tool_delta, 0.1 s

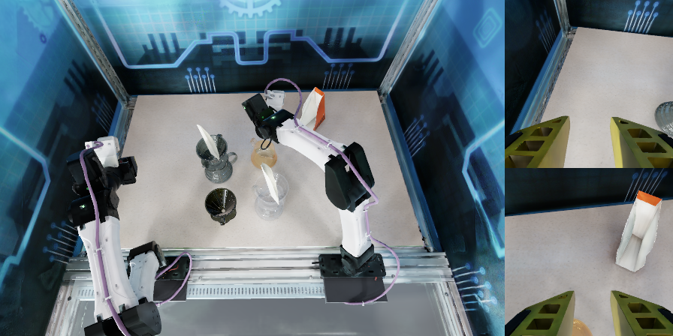R 67 758 627, 24 62 75, 97 -11 -23, 29. L -389 672 402, -15 57 81, 98 0 18, 35. Camera 941, -2 87 49, 100 2 0

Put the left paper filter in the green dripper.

R498525541482509514501 L500500500500500500501
